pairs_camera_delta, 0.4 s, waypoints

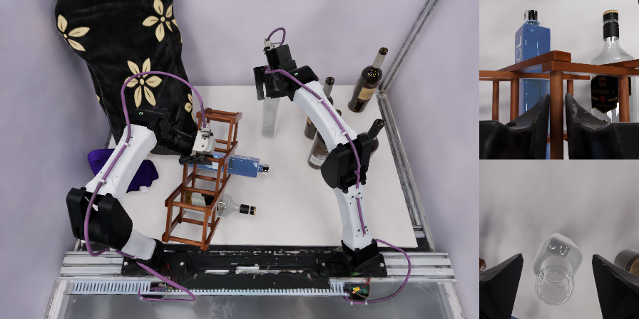R 109 -230 984, -12 -27 95, 98 -18 8, 74. L -87 0 859, 82 34 46, -21 92 -32, 12. Camera 968, -3 -49 -87

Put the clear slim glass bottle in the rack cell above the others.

R: position x=+0 y=+1 z=-3 rotation rx=-0.2 ry=-0.1 rz=-0.5 grip=-74 | L: position x=+0 y=+0 z=+0 rotation rx=+0.0 ry=+0.0 rz=-0.1 grip=-12
